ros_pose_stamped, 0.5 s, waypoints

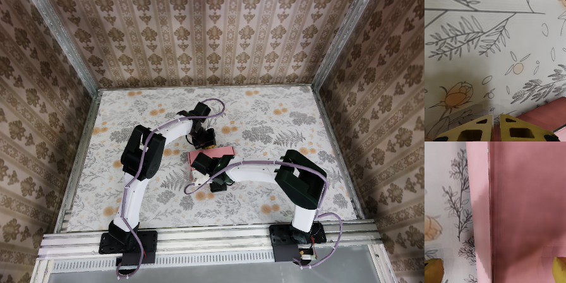R 240 -20 32, 40 2 -92, 91 11 40, 74. L 384 -9 23, 3 -45 -89, 9 -89 45, 0. Camera -146 25 935, 52 -3 -86, -5 -100 1
right_pose: {position: {x: 0.2398, y: -0.0196, z: 0.0317}, orientation: {x: 0.650, y: 0.732, z: 0.144, w: 0.143}}
right_gripper: {position: 0.0739}
left_pose: {position: {x: 0.3841, y: -0.0090, z: 0.0231}, orientation: {x: 0.971, y: 0.045, z: 0.003, w: 0.233}}
left_gripper: {position: 0.0000}

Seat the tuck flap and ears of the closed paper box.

right_pose: {position: {x: 0.2434, y: -0.0168, z: 0.0359}, orientation: {x: 0.653, y: 0.727, z: 0.158, w: 0.144}}
right_gripper: {position: 0.0748}
